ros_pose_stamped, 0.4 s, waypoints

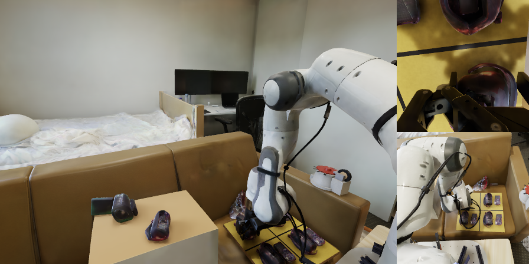R 464 -102 93, 9 -1 -100, 25 97 1, 72. Camera 1 467 776, 81 -52 -28, -54 -84 0
pose: {position: {x: 0.4645, y: -0.1021, z: 0.0927}, orientation: {x: 0.127, y: 0.991, z: 0.000, w: 0.044}}
gripper: {position: 0.0715}

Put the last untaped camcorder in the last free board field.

pose: {position: {x: 0.4748, y: -0.1064, z: 0.0851}, orientation: {x: 0.122, y: 0.991, z: -0.009, w: 0.053}}
gripper: {position: 0.0313}
